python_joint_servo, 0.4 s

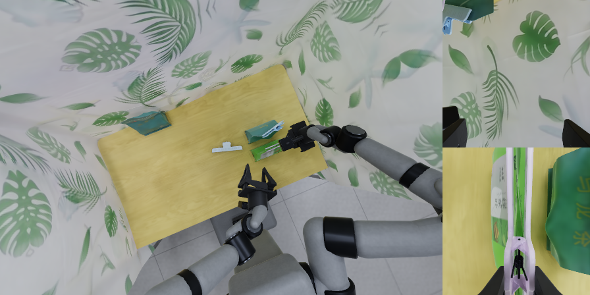R joints -1 122 -12 -134 35 -3 -47, 333 -281 234, -1 38 -92, 100 1 0, 17. L joints -117 26 -112 -139 -71 16 -53, 293 -104 369, 74 -36 -57, 55 81 21, 56. Camera 365 -7 1031, 5 -3 -100, -37 -93 1
right.servo_j([-0.015, 2.129, -0.210, -2.340, 0.613, -0.060, -0.819])
right.gripper.move(0.017)
left.servo_j([-2.038, 0.460, -1.953, -2.418, -1.240, 0.284, -0.922])
left.gripper.move(0.056)

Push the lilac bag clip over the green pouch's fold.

right.gripper.move(0.038)
left.gripper.move(0.057)
